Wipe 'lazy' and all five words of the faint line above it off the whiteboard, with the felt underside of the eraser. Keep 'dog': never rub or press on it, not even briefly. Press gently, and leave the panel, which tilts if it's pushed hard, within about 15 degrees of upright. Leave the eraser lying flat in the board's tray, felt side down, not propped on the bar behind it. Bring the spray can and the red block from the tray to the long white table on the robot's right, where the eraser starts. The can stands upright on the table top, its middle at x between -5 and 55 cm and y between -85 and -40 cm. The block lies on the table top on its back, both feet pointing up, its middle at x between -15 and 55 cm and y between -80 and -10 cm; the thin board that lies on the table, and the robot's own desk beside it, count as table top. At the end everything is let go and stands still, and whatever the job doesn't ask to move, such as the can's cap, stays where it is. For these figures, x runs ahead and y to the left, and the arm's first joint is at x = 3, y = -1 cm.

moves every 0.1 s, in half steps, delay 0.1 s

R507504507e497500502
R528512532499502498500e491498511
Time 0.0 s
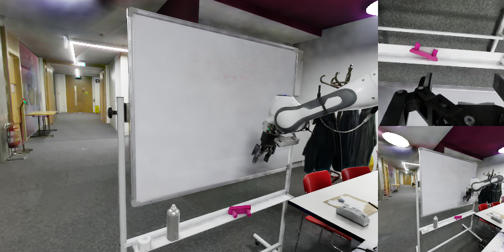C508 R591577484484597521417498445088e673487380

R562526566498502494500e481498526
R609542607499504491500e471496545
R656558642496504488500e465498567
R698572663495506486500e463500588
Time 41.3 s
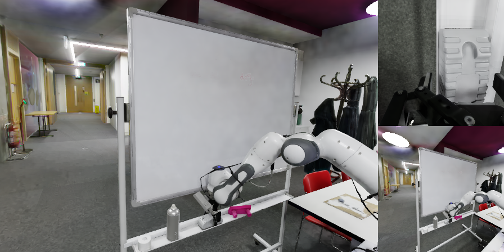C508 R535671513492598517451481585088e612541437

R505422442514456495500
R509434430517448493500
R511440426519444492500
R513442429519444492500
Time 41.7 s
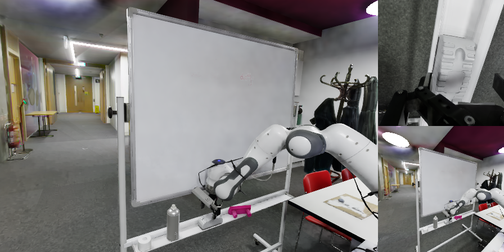C508 R532662508491597521436478573088e613534433

R515440432519444492500
R513440436520444493500
R510440439520442493500
R505442442520442493500
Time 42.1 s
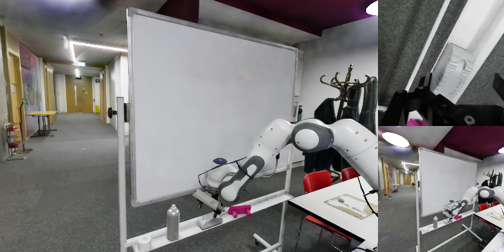C508 R530655499488595527416475549088e614526428

R501444443519442492500
R493446446519442492500
R490448448520442493500
R482450451518442494500
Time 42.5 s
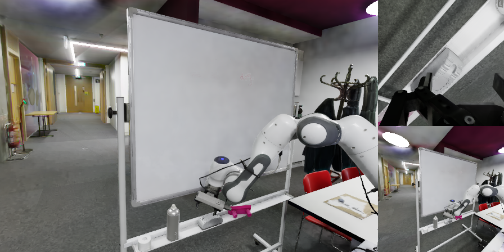C508 R526648493484593532405476522088e615521424

R478454452518442494500
R472454454518442494500
R465456454518442494500
R458458456517442493500
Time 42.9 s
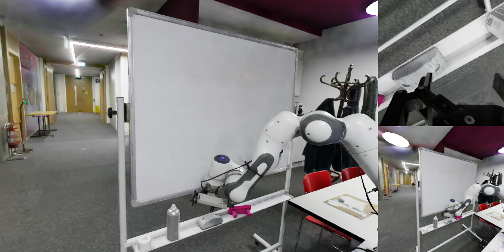C508 R521644489479591535402479497088e615519422

R452458458517442493500
R446460462518440494500
R442462468518440494500
R440464472518440494500
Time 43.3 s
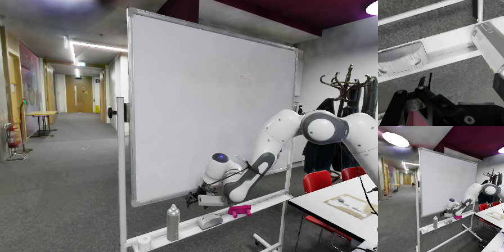C508 R512638483473589536407485466088e615518421

R439468473518440494500
R440472479518444494500
R447480481516450496500
R454488484514458495500
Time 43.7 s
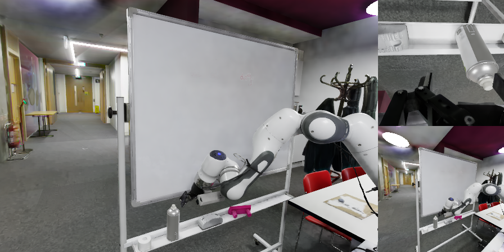C508 R504633480467588535417491445088e615518421

R467496489508470497500
R473498490508474497500
R477500492508476497500
R479498491508476497500
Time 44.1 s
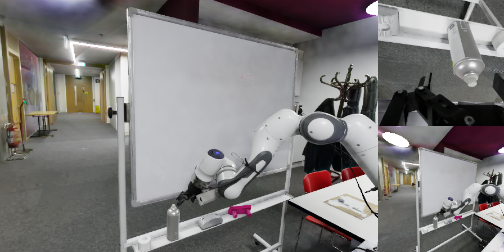C508 R499631479463586534426495432088e615520422

R477498489506478498500
R480498490506478498500
R480498490506480498500
R483498490505480496500
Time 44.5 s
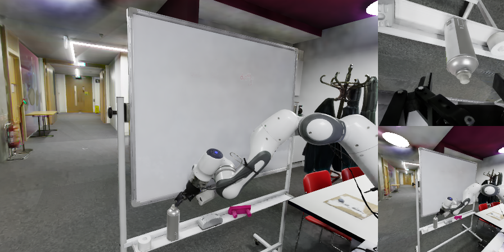C508 R496630478461586533432497427088e614521423

R487500492505486496500
R493502493503490498500
R496504495503492498500
R498506494502492499500
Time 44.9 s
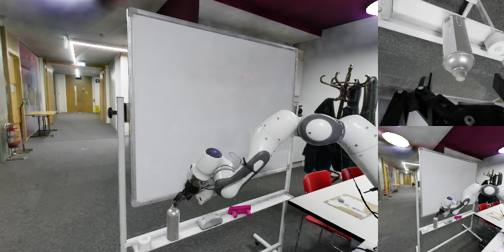C508 R494629478460586533435499424088e614521424

R500506493502494499500
R500504493502494499500
R500504493
R499502496
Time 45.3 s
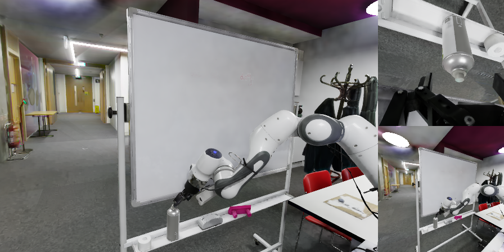C508 R494630477460586533436500423088e614522424

hold
hold
hold
hold
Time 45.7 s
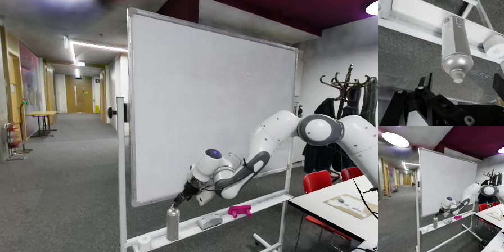C508 R494630477460586532437500422088e614523425

hold
R487526507
R475552513502500503500
R469556515
R459568522
R454568525
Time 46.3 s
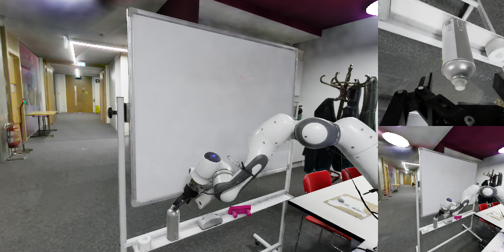C508 R493637478461586532438501422088e612527426

R453562527502502506500
R458542520502502506500
R461534518504500505500
R464526516
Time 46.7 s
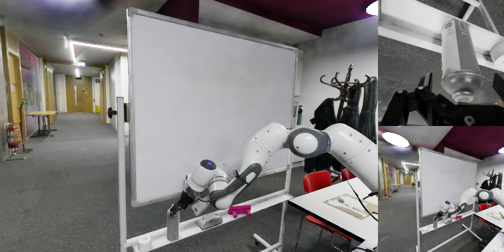C508 R489645481461586532437500422088e608535428

R469524515
R472522513
R474520511
R477518509
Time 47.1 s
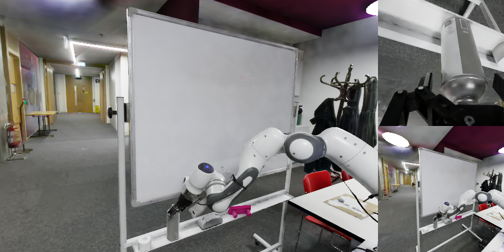C508 R487649483460586532437499422088e606540429

R477518509
R479516508
R480516507
R484510504
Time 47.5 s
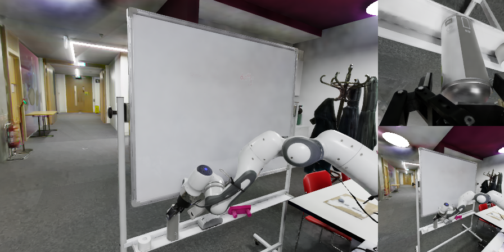C508 R485652484459585532437499422088e605544430

R486506501
R489502498
R490500497
R490498497
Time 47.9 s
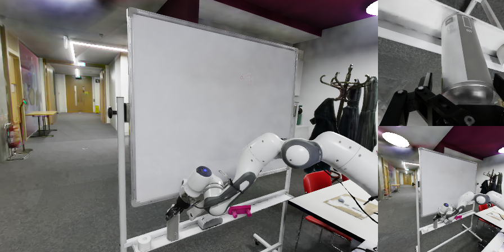C508 R484652485459585532437499422088e605545430

R490498497
R493500497
R497502500
hold
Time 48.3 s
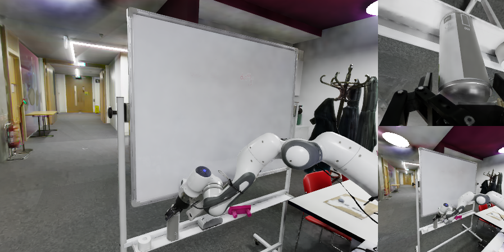C508 R483652484459585533438500422088e604546430

hold
hold
R500500500498502501460
R500500500498502501460
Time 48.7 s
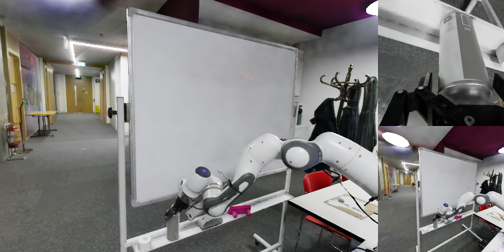C508 R483652485459585533437500422086e604546429

R499500498500500500460
R499500498500500500460
R500500497500500500460
R500500497500500500460
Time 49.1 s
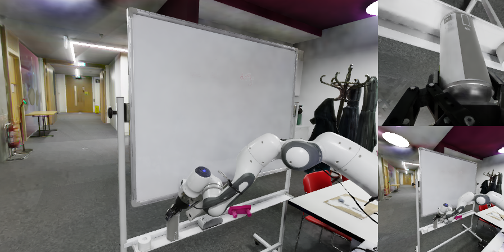C508 R483652485459585533437500422068e604546429

R500500497500500500460
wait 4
R505472496
R508444494
R541416485
R575392478
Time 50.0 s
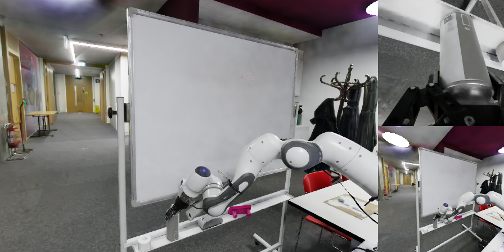C508 R483650485458585533437500422068e605542429

R614380470
R606402476
R627404471
R638406465
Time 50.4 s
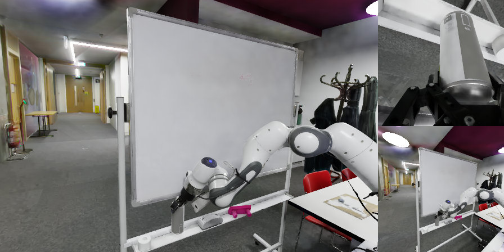C508 R492638483459585534437500422068e611529426

R653402459
R625418465
R631412463
R635406458
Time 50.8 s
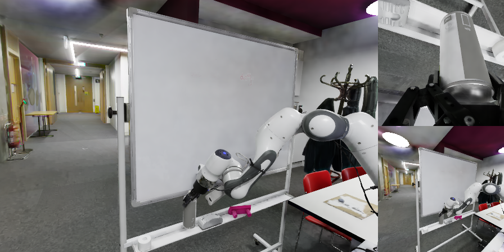C508 R507629480460585533437500423068e620515423

R608424465
R579442470
R549460475
R528474480
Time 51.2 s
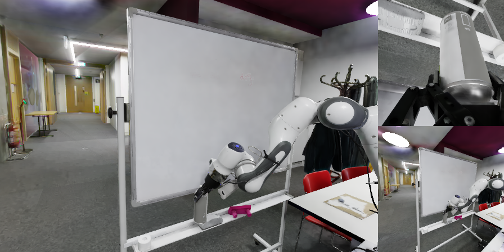C508 R519621477461586534435500424068e628506419

R516480484
R512480489
R511480495
R510482497
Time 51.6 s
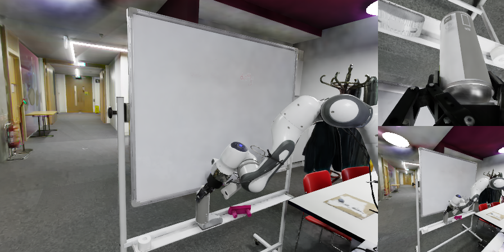C508 R520621476460585533437500422068e630504418

R506488498
R502494499
R499500498
R497504500
